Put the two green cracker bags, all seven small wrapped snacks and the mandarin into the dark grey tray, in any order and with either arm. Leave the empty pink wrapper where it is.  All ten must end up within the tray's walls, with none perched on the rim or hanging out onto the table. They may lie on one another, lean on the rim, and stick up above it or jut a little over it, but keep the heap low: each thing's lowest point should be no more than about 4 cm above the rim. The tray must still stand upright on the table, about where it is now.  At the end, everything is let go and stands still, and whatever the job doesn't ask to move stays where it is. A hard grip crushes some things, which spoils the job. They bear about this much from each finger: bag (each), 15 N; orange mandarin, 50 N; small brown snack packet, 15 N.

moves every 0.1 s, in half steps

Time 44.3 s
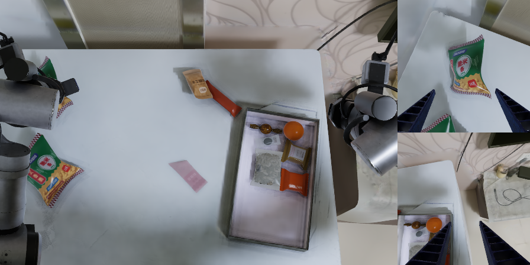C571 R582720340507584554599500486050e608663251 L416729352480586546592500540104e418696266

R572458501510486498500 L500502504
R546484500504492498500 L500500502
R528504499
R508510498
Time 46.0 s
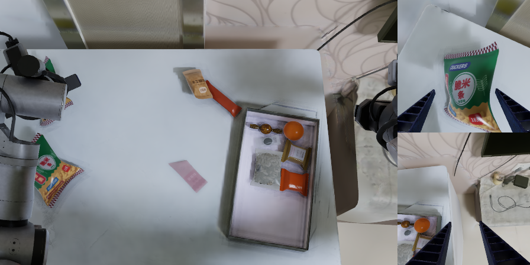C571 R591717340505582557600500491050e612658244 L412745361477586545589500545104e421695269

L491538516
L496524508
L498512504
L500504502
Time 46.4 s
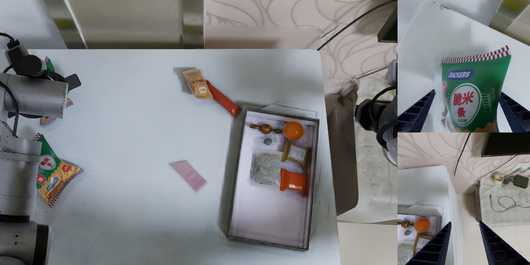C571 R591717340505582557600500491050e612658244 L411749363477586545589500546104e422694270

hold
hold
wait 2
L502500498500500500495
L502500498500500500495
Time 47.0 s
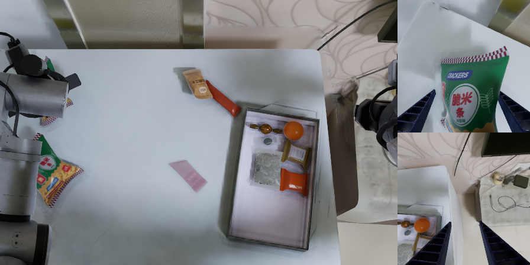C571 R591717340505582557600500491050e612658244 L411749363477586545589500546101e422693270

L500502498500500500492
L498504498498500500492
L498502498500500500492
L500498500500500500492
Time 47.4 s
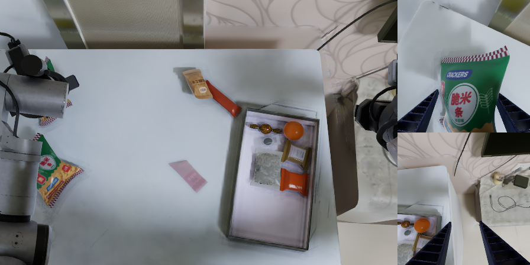C571 R591717340505582557600500491050e612658244 L411749363477586545589500546090e422694270

L500500500500500500492
L500500500500500500492
L500498500500500500492
L500498500500500500492
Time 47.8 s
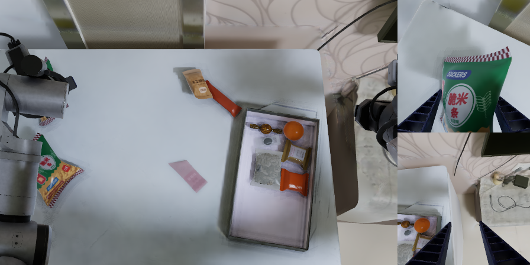C571 R591717340505582557600500491050e612658244 L411749363477586545589500546081e422694270

L500500500500500500492
L500500502500500500492
L500500502500500500492
L500498502500500500492
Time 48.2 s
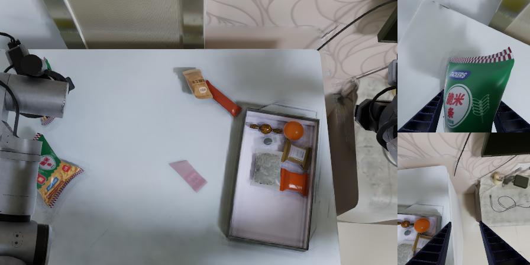C571 R591717340505582557600500491050e612658244 L411749363477587544589500546069e422693270

L500500500500500500492
L500500500500500500492
L500500500500500500492
L500500500500500500492
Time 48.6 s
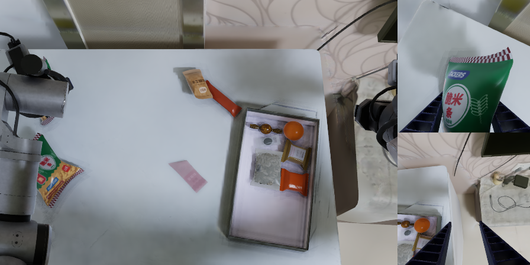C571 R591717340505582557600500491050e612658244 L411749363477587545589500546064e422693270

L500500500500500500495
L500500500500500500495
L500482498500500500506
L502464498
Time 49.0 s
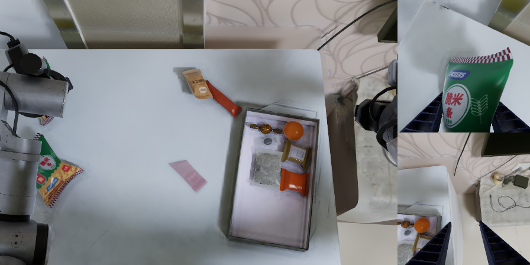C571 R591717340505582557600500491050e612658244 L411747362477587544589500546064e422693270

L535458484494500496500
L568462467486502493500
L602472453484506491500
L617478445484508491500
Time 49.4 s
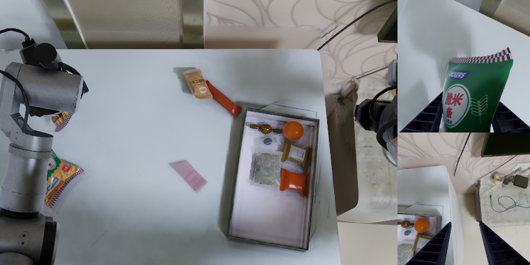C571 R591717340505582557600500491050e612658244 L426741354482592535589501545064e426693272

L625484442484514491500
L621484442484518491500
L621486440488526493500e486484509
L621484442490532496500e457466518
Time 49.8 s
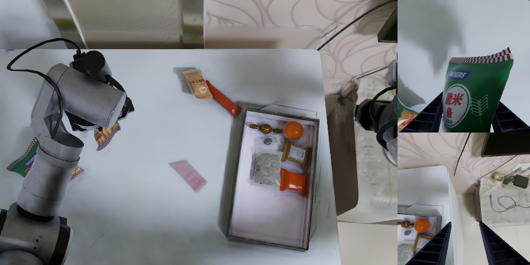C571 R591717340505582557600500491050e612658244 L453738341493596527595498531064e430692273

L605488439494542506500
L617486441498548504500
L619486439502556500500
L621484440504564500500
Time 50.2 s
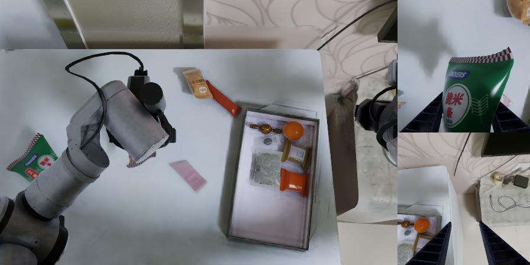C571 R591717340505582557600500491050e612658244 L476735329502596527600500493064e430689275

L619486437506570498500e514486511
L617486441510572496500e509478514
L605488447512572497500
L605488447512572495500
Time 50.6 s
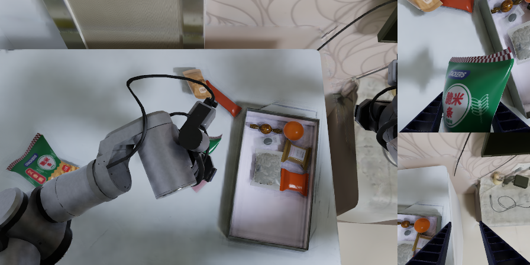C571 R591717340505582557600500491050e612658244 L500733317519594527583500444064e433687277

L603488447510572492500
L601488447508572490500e513472517
L597490448506572490500e515468519
L590492452508570490500
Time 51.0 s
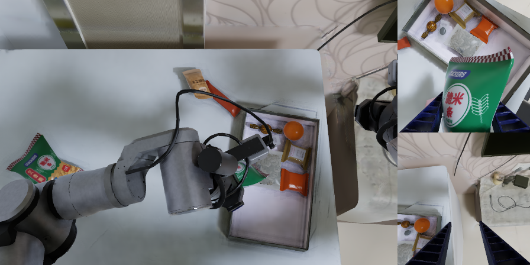C571 R591717340505582557600500491050e612658244 L521731306538591517541500409064e437683279

L597500446505568488500
L601508445503570488500
L582536456500562490500
L562560465498554492500
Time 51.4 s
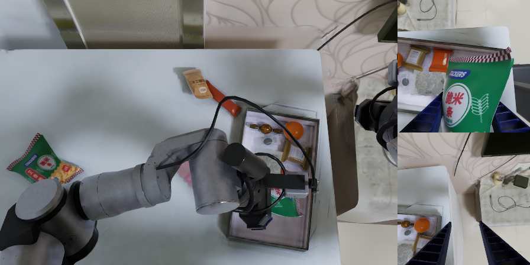C571 R591717340505582557600500491050e612658244 L538734296549587499497501400064e446683279

L529566483498528498500e522506493
L508562496498506500500e504506496
L498544504
L498532500
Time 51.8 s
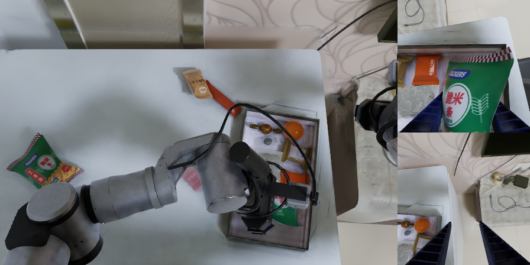C571 R591717340505582557600500491050e612658244 L542746294550586492484500401064e448685277

L500514498
L500506498
hold
hold
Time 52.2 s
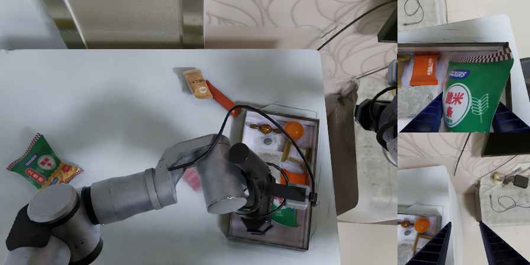C571 R591717340505582557600500491050e612658244 L542747294549587492484500401064e448685277

L496482500500500500526
L490466502500500500526
L480430507500488496516
L471406511500476494500
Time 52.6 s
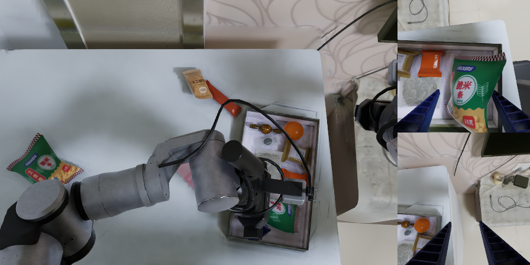C571 R591717340505582557600500491050e612658244 L539741294550586493488499401088e445684278

L461388526502458490500e437466519
L454382538505442486500e433468513
L445402560507436486500
L445424571507436484500
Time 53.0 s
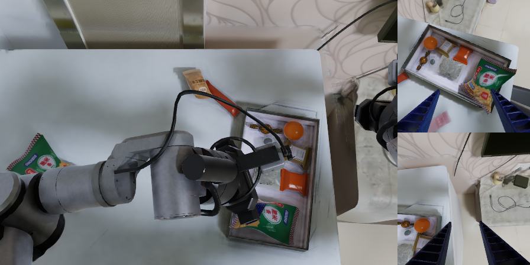C571 R591717340505582557600500491050e612658244 L528717305555581520535500406088e432678281

L442462587507432486500
L446486594509432486500
L448512594508432490500
L447524596510430490500
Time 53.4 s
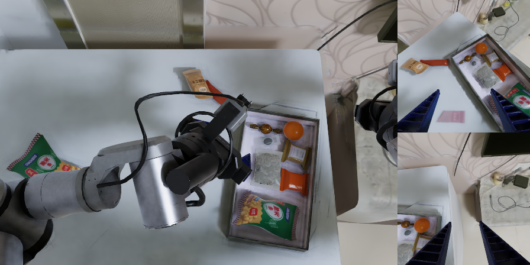C571 R591717340505582557600500491050e612658244 L516715326543573553577500436088e428681279

L451534596510430492500e533542484
L449540600510430494500e547538486
L449548604510432496500
L445554610512434499500
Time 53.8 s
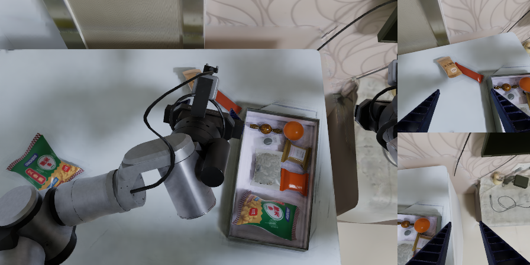C571 R591717340505582557600500491050e612658244 L506722348514565574598499483088e437687277

L462564592508452500500
L474574577506468502500
L486560551502482502500
L493546530500494502500
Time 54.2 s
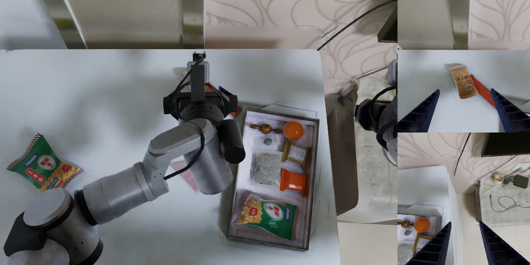C571 R591717340505582557600500491050e612658244 L501734361498563578600500503088e447688276

L497520514
L498506502e498490506
Le496490506
L502494504
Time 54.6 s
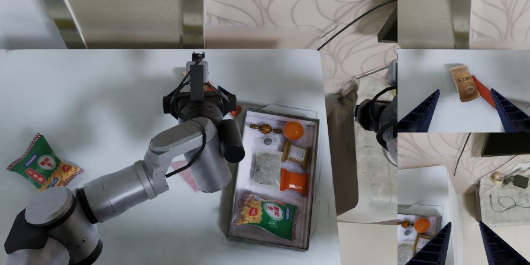C571 R591717340505582557600500491050e612658244 L501737362497563578600500503088e447687276

L502498502
hold
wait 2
L500512508500500500495
L497522514500500500495
